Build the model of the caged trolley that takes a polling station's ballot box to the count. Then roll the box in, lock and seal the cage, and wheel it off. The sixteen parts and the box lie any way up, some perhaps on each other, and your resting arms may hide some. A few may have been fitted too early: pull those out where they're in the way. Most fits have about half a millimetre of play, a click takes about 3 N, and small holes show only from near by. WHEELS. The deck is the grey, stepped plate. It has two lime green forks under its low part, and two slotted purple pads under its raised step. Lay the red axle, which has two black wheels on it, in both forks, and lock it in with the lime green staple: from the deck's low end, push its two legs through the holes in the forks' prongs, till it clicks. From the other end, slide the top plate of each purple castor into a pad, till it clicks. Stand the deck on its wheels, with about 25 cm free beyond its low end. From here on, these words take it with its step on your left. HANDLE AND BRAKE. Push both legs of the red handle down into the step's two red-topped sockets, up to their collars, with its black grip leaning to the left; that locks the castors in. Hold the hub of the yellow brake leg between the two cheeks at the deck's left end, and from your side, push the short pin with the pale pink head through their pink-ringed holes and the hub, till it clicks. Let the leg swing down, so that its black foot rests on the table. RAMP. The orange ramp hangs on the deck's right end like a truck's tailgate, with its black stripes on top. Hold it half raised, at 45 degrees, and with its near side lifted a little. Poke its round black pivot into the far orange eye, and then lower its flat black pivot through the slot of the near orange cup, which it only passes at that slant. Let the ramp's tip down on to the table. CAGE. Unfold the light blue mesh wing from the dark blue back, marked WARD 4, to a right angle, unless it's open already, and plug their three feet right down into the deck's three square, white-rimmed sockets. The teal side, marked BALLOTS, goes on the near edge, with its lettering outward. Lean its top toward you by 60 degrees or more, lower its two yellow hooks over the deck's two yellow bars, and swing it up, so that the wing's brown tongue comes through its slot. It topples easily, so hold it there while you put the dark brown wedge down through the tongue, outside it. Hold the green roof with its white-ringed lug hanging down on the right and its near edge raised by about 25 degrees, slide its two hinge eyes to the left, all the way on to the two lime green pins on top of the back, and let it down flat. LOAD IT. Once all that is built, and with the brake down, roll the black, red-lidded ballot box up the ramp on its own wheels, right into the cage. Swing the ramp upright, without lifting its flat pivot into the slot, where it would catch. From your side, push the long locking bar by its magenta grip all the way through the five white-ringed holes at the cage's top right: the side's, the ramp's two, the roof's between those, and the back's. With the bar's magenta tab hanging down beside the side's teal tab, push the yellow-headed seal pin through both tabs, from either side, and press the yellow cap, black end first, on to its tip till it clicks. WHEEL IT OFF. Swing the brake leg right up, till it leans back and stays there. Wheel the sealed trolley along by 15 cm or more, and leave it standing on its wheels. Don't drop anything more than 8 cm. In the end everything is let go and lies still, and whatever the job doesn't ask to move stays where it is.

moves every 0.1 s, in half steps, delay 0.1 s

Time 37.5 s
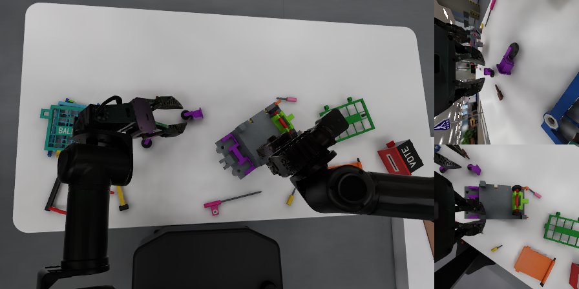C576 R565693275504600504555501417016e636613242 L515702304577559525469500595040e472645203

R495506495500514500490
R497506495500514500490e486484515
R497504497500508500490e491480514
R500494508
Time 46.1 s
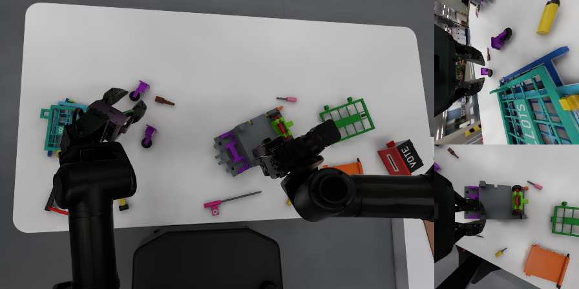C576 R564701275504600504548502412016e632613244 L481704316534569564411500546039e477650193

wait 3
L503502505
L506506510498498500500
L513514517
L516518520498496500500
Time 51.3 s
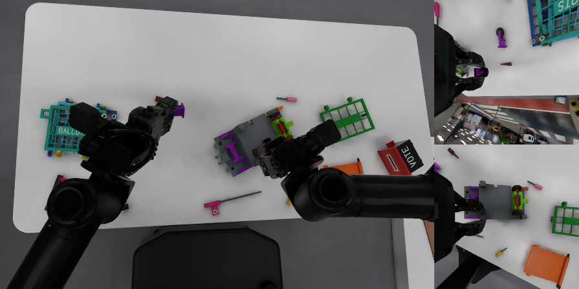C576 R564701275504600504548502412016e632613244 L508685302543574552525435572021e447635188

L530494474514534520490
L528494476516532520490
L530496474516534518490
L530496474515534518490
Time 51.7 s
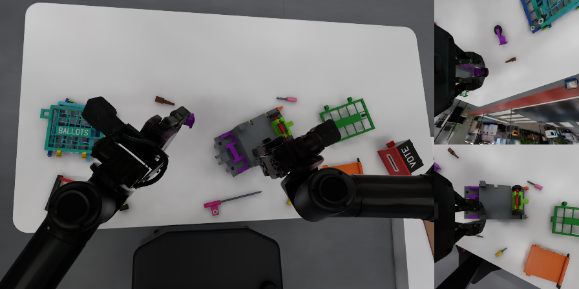C576 R564701275504600504548502412016e632613244 L515684296545574550549433555021e443631189

L528498476514532520490
L530496476516534518490
L530498474516534518490
L528500476516534518490e498494510
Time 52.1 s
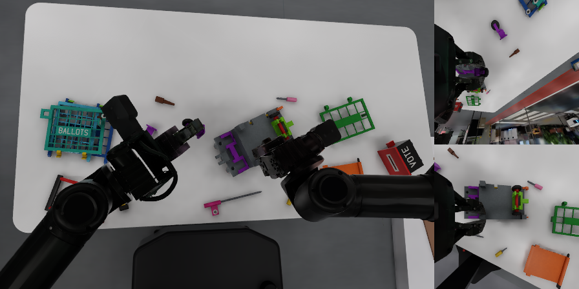C576 R564701275504600504548502412016e632613244 L520684291547575547569436534021e441629191

L530500474515534516490
L530498476515532516490
L528500477517534516490
L528500476517534516490
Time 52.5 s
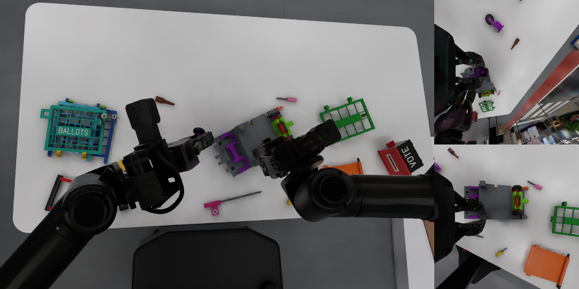C576 R564701275504600504548502412016e632613244 L526684286549575545580441512021e441628193

L526502477517532516490
L528502477517534516490
L526506477517534516490
L525504479517534514490
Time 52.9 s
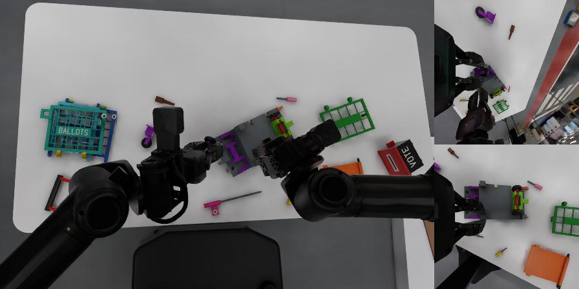C576 R564701275504600504548502412016e632613244 L532686281550576542586453482021e441626197

L526504477517534514490
L525504481517534514490
L525506481517534514490
L525508481519534515490
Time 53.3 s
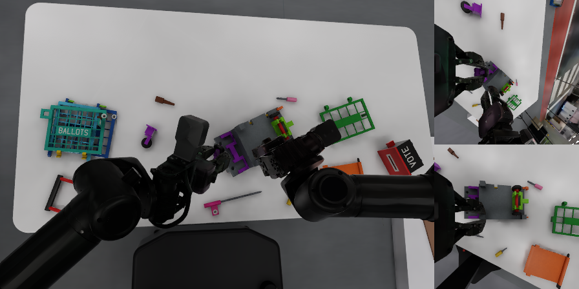C576 R564701275504600504548502412016e632613244 L536687277552576539583466456021e441625200

L525508481518534512490
L523508479518534512490
L520508484517534514490
L520510482517534514490
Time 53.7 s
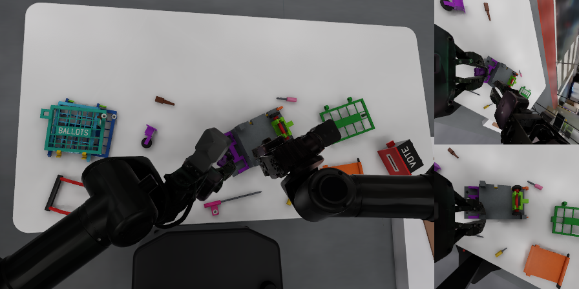C576 R564701275504600504548502412016e632613244 L540690273554576536572481433021e442624203

L518510485520534513490
L516514483518534512490
L511518486514526509490
L509518488511518507490
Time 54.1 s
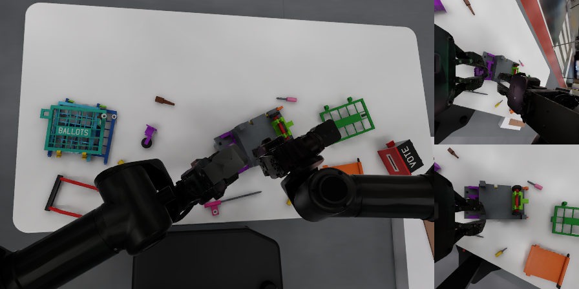C576 R564701275504600504548502412016e632613244 L543692271555576534558495419021e442623205

L507518487507514506490
L504514493503510503490
L505510497502506502490
L502514498
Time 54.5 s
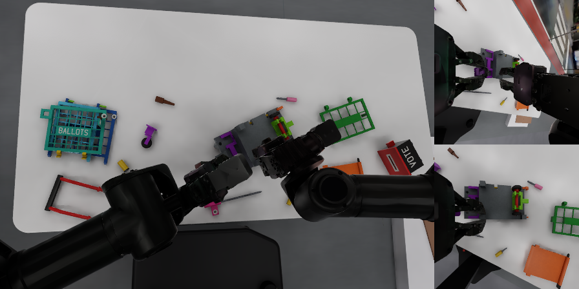C576 R564701275504600504548502412016e632613244 L545695269556576533550500413021e442623206

L505514497502502500490e505510495
L503514497502504500490
L501510494
L500504498
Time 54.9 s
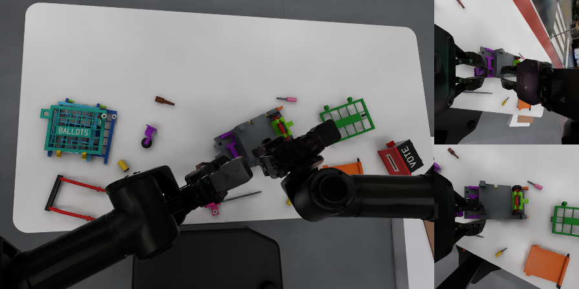C576 R564701275504600504548502412016e632613244 L546697269556576532548502412021e443624206

hold
hold
L502506500500502502490
L506510501499504504490
L508510502499504504490
